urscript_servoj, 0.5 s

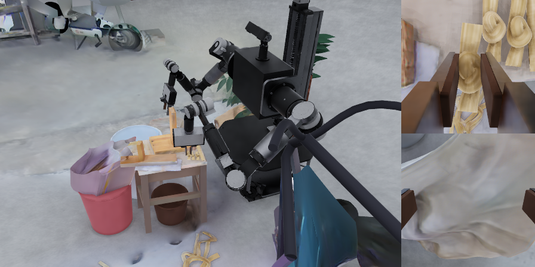R joints 123 -66 -86 -114 31 133 11, 403 -464 355, 23 2 -97, 0 -100 -3, 74. L joints -146 -81 142 -107 -69 109 23, 466 194 502, -7 -30 -95, -98 22 0, 14. Camera 868 1477 1529, -28 -78 -56, -94 34 0
servoj([2.1502, -1.1507, -1.5087, -1.9892, 0.5452, 2.3164, 0.1863]) # right
rq_move(0) # right
servoj([-2.5440, -1.4086, 2.4814, -1.8671, -1.2001, 1.9038, 0.3939]) # left
rq_move(206) # left

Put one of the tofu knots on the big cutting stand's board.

servoj([-2.5309, -1.4557, 2.5301, -1.9542, -1.1089, 1.9025, 0.0506]) # left
rq_move(207) # left
